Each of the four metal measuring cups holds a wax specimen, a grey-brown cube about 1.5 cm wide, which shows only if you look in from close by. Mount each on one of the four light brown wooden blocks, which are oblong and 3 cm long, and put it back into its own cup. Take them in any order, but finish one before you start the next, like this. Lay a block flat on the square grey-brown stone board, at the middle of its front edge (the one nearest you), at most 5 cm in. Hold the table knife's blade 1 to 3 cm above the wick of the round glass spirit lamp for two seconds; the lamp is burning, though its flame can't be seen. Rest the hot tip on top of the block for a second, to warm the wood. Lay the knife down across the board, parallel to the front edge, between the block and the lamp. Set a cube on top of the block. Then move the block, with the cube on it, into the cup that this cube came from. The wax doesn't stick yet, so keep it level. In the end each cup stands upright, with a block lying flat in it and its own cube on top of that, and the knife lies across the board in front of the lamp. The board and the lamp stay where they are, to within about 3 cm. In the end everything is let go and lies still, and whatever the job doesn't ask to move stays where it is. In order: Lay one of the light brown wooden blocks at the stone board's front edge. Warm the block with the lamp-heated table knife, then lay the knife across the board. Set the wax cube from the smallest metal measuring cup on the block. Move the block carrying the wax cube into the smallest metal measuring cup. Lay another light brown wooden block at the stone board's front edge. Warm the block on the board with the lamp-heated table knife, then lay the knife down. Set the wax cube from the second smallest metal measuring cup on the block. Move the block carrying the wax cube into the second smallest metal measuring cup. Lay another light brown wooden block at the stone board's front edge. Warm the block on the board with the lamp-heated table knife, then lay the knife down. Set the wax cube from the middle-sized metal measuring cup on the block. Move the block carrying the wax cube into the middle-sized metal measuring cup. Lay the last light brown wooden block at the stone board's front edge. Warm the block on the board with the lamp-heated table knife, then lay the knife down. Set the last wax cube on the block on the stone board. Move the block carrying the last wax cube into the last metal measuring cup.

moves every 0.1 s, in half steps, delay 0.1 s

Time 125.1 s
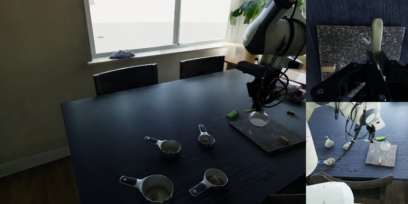C527 R599590413496600500465499594013e601452321

R479498529499504492490
R479502529499502492490
R481504526499502492490
R485504521499502492490
R487504518499502492490
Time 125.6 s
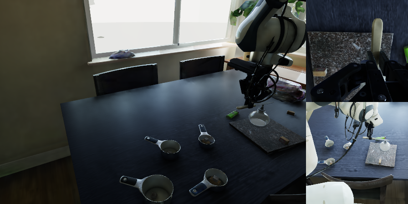C527 R594590417496600500465499594013e599454322

R489502517499502492490
R489502514499502492490
R489500514499504492490
R491500511499504492490
R496500507499502492490
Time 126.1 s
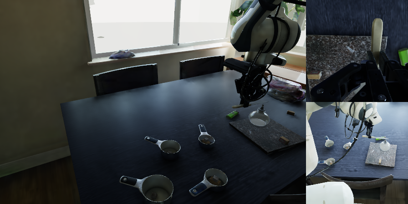C527 R591590420496600500465499594013e598457323

R502500504499502492490
R504500501499502492490
R506500499501502493490
R506498499501502493490
R504498501501502493490
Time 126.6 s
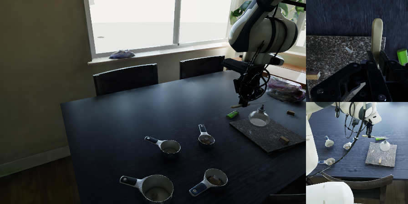C527 R591590420498600499465500594013e597457323

hold
hold
hold
R504500501
R504500501
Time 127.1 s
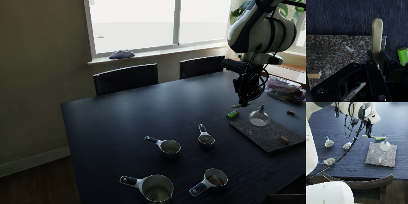C527 R591590420500600500466500594013e597457323

hold
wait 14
R501500483
R502500466
R504500439
R504496420
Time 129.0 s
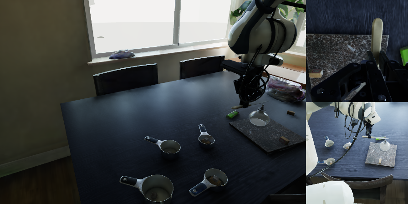C527 R591591419501600499466501594013e596457322

R503490406501502506490
R503484399501502508490
R503484396500502513490
R502484395500502516490
R500496396500500516490
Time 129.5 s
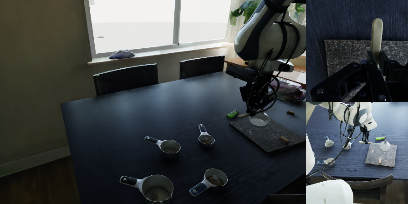C527 R593592403500600497467503594013e597451317

R496506398500500518490
R494524410500498518490
R496536421502498517490
R498526449501498514490
R500530466501500511490
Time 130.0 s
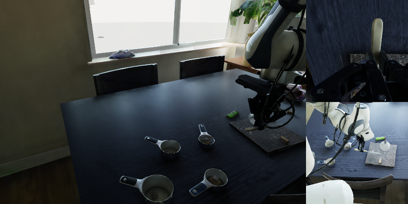C527 R593599387493600495466503594013e600447314

R497528482501500511490
R496534489502500510490
R498534493504498508490
R498534496503498505490
R498528499505500504490
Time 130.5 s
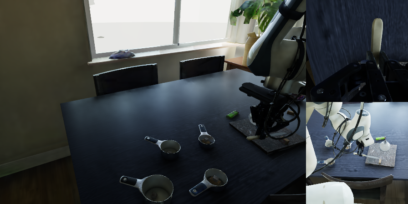C527 R594604384490599494466503594013e601448317

R497524503
R495522506505500504490
R494522508
R495518509
R495514512
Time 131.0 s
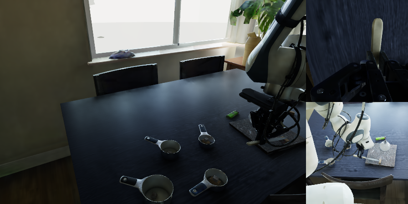C527 R594608383490599494466503594013e600450319

R495508512
R494504511
R494502511505500504490
R495502509505500504490
R496502507
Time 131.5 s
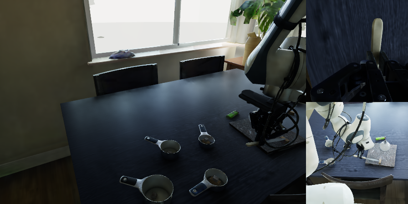C527 R593609384489599495466501594013e600451320

R499502504
hold
R498504499
R498504499
R498504499
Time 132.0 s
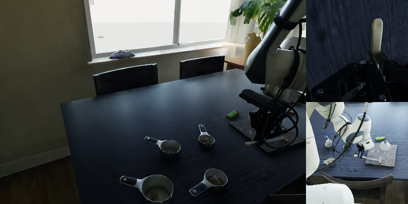C527 R593609385488599496466500594013e601451320

R498504499
R498506499
R498506499
R498506499
R498504499
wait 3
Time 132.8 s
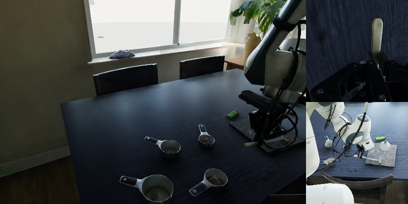C527 R593610385488599496466500594013e601452321

hold
R508486506500500497490
R516474516501500496490
R535478537502500491490
R555482553503500487490
R567490563503500484490
R570500566500502484490
R550502547497502487490
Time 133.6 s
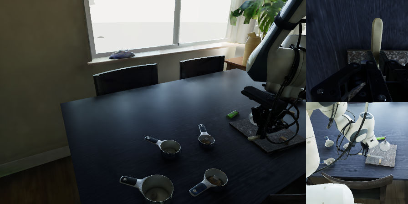C527 R600608393492600499466498594013e601453322

R545508543496502492490
R541508539497502495490
R542508537497502495490
R537504531
R531508523495498496490
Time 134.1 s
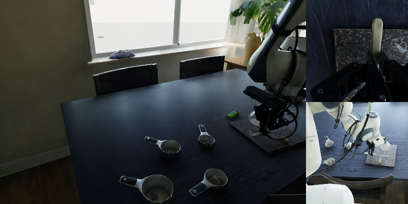C527 R608611401496600501467498594013e601458326

R523510516494498498490
R519512511494498498490
R516512508
R514510509
R511504506
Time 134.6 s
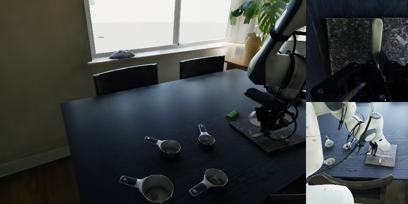C527 R611614404497600500467499595013e602461329

R506498505
R504494501
R503492500
R503490500
R503494500
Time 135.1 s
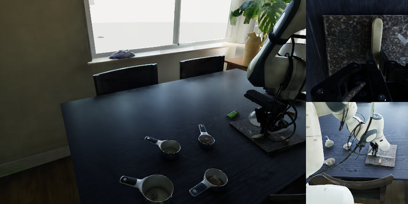C527 R611615404497600500467499594013e602463330

R504498498
R504502498
R503504497
R501504498498498499517
R501502498498498499517
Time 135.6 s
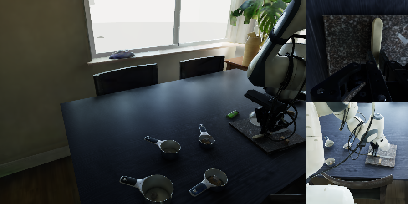C527 R611616404496600499467500594013e602463331

R503500500500498500517
R503500500500498500509
hold
hold
hold
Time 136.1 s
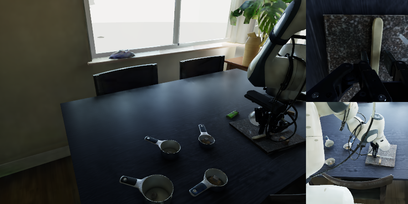C527 R611616404496600498466500594030e602463331

hold
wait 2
R501478496
R502458491
R499430489501496498500
R497406485498490499500
